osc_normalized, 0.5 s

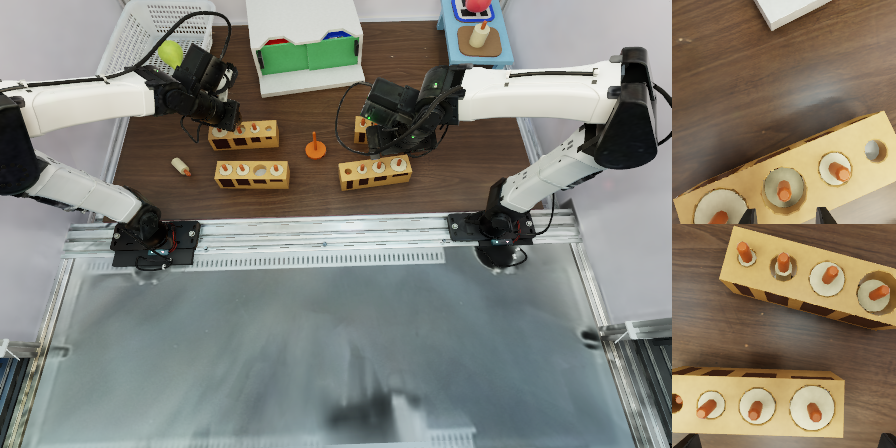R 158 -166 130, 40 6 -91, 16 -99 1, 89. L 272 219 101, 50 -17 -85, -33 -95 0, 29. Camera -291 -23 746, 39 -1 -92, -3 -100 0

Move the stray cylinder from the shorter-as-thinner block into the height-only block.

[0.000, 0.000, 0.000, 0.000, 0.000, 0.000, -1.00, 0.006, -0.003, -0.111, 0.002, 0.003, 0.000, 0.37]
